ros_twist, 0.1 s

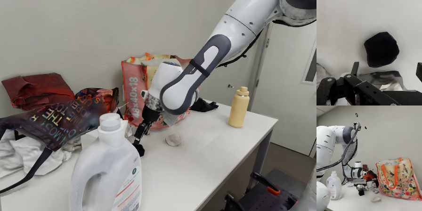R 564 236 79, 26 19 -95, -58 81 0, 88. Camera 31 576 450, 74 -59 -32, -61 -79 6

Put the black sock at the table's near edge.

twist: {linear: {x: 0.024, y: 0.013, z: -0.095}, angular: {x: -0.01, y: -0.01, z: 0.16}}
gripper: {position: 0.088}
